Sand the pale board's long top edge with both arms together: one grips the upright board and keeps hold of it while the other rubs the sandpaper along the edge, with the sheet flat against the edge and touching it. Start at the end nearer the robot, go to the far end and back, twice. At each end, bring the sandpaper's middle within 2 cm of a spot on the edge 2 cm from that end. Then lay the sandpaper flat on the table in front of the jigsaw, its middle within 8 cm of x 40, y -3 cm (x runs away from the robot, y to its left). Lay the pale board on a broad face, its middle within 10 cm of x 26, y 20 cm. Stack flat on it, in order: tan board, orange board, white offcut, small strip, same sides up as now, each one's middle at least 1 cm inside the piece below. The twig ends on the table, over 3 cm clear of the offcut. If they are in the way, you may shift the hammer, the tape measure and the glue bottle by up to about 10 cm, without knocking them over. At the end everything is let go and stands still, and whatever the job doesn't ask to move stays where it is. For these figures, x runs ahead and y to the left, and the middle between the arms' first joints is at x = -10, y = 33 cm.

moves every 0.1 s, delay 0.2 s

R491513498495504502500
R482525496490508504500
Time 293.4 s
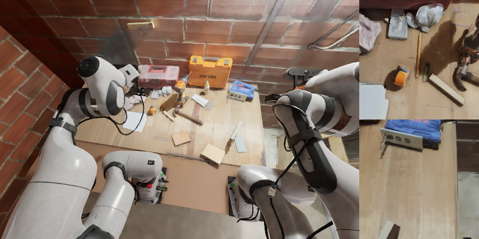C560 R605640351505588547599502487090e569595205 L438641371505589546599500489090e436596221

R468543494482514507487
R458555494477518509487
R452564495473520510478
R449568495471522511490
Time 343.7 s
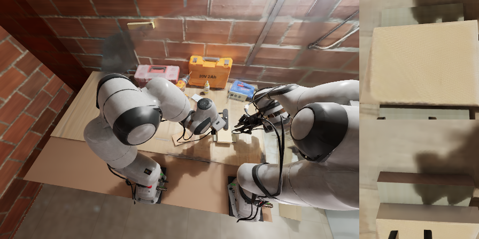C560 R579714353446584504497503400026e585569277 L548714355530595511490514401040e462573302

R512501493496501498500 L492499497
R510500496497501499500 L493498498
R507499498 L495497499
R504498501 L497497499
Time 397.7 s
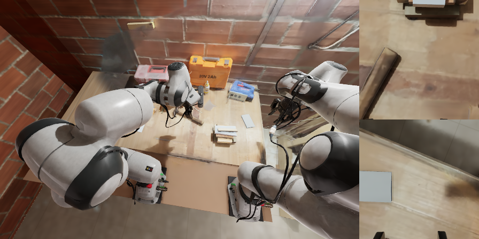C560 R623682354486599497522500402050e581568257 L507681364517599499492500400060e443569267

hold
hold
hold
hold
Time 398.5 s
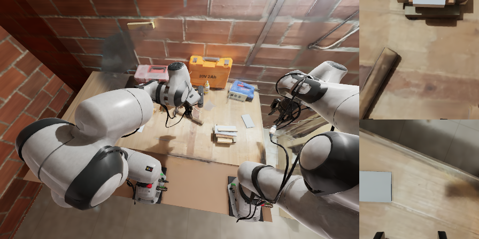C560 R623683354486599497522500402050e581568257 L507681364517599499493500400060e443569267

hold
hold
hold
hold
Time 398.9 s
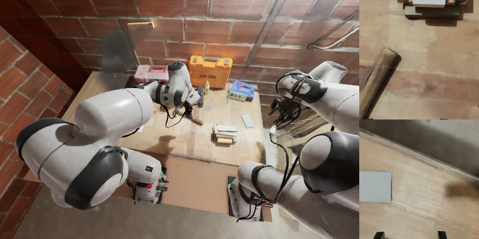C560 R623683354486599497522500402050e581568257 L507681364517599499493500400060e443569267

done
